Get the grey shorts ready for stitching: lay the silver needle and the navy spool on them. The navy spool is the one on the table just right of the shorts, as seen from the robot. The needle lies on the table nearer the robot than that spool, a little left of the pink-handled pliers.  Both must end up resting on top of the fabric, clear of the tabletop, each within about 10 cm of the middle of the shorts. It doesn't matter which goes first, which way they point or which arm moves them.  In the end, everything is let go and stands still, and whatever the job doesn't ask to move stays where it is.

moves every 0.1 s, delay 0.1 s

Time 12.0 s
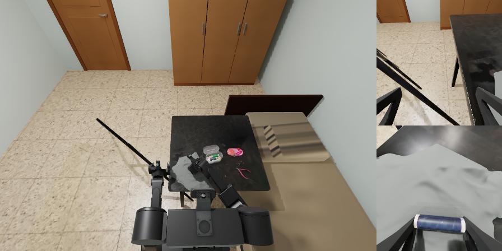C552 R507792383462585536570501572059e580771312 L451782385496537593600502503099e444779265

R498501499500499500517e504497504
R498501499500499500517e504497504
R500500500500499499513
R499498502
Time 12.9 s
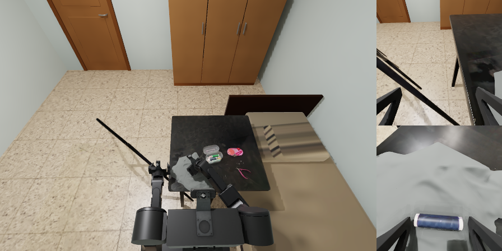C552 R506792382462585536569501572075e581770313 L451782385496537593600502503099e444779265

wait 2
R500491500
R501482499500501500500
R511469496497506499500
R522460492493511497500
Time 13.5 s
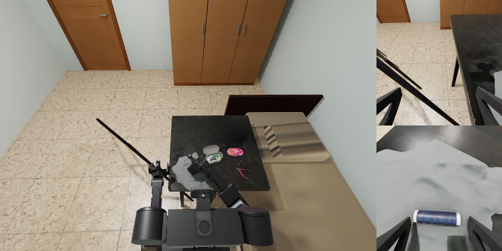C552 R510789381468589532572501569075e583769315 L451782385496537593600502503099e444779265

R528469494495511499493e516493506
R530484496497510500493e540479515
R539499491495508495500
R542503490495507493489
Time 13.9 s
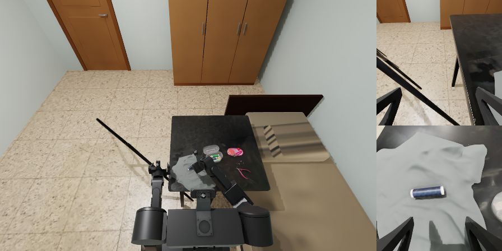C552 R523783378476593527584505555068e591763319 L451782385496537593600502503099e444779265

R533499489495507496489
R531499488495506496495e538467513
R534499489495506495489e536467511
R537500490494507495489
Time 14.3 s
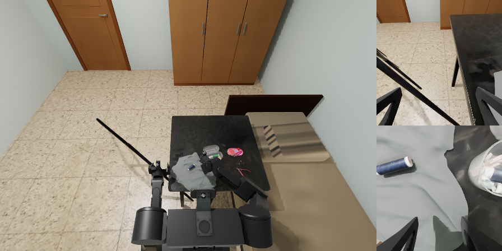C552 R537784374485597520590505543051e607752323 L451782385496537593600502503099e444779265

R533501488494507496495
R532502488494508497489
R534501488494507496489e526472500
R535500489494508496495e525472500
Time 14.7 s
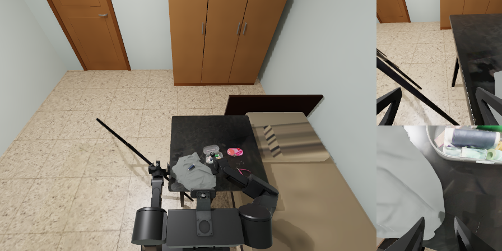C552 R550786370492599511595505530032e618742324 L451782385496537593600502503099e444779265

R532502492495507495496
R524507492495505497500
R518510492495505498500
R517509493495505498500e510485501
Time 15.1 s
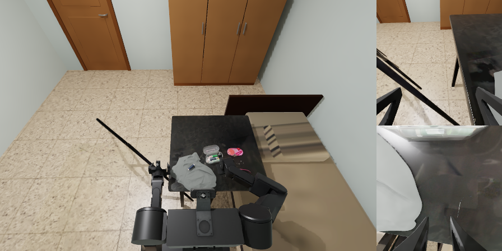C552 R560786368497600507597501523028e624735324 L451782385496537593600502503099e444779265

R517509494495505498500e510481504
R515503500499502497500
R508503501
R505508498498501500500e503490504
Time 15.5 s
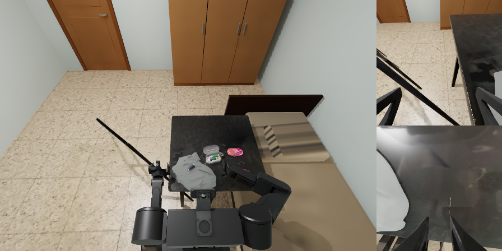C552 R564788367499600503598501518028e626731325 L451782385496537593600502503099e444779265

R507509498498502499500e503487506
R510506501500501497500
R508505501
R507508498498502499500e502491504
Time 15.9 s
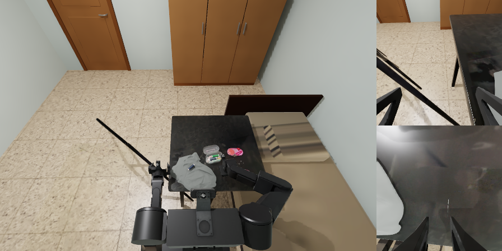C552 R566791367499600502599500517028e627728326 L451782385496537593600502503099e444779265

R505506498e502490505
R505500502
R503499502
R503500501
